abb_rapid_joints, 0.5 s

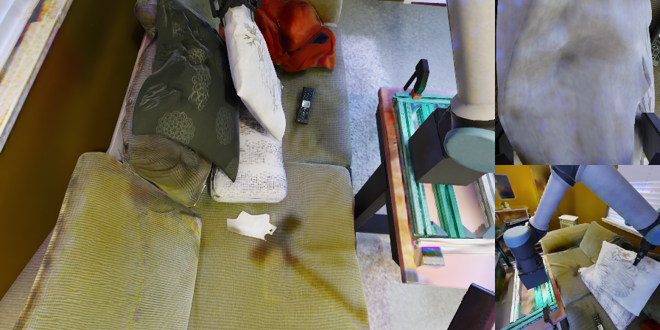R joints -218 -53 86 -120 -95 39, 599 -319 521, -11 -3 -99, -96 -24 11, 73. Camera 507 462 1154, 4 -45 -89, -100 -8 0
MoveAbsJ [-217.5,-52.5,86.1,-120.0,-95.2,38.6], vmax, fine, tool0;
g_MoveTo 73.0;

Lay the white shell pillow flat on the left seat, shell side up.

MoveAbsJ [-217.6,-53.2,86.2,-119.8,-95.1,38.5], vmax, fine, tool0;
g_MoveTo 33.7;
